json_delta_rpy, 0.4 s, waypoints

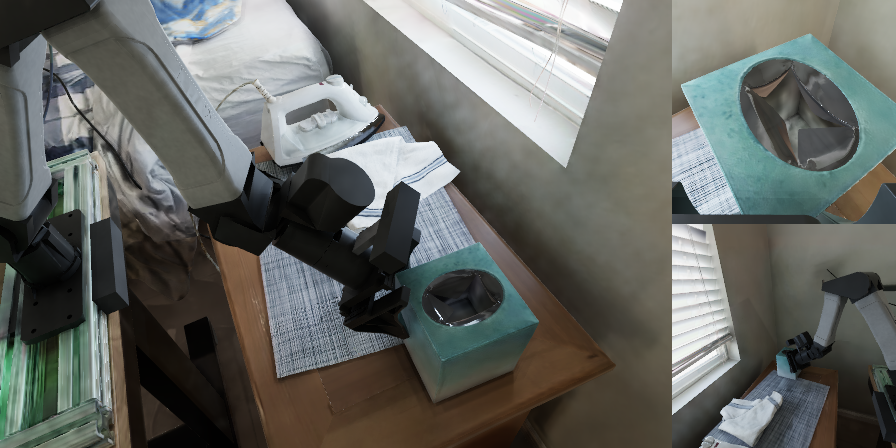R 382 -214 56, 62 -48 -63, -61 -79 -1, 51. Camera 253 -466 551, 17 65 -74, 91 -38 -13

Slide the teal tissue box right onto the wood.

{"arm": {"position": {"x": 32.8, "y": -27.3, "z": -8.5}, "rotation": {"roll": 1.6, "pitch": 2.5, "yaw": 0.3}, "grip": 0.68}}
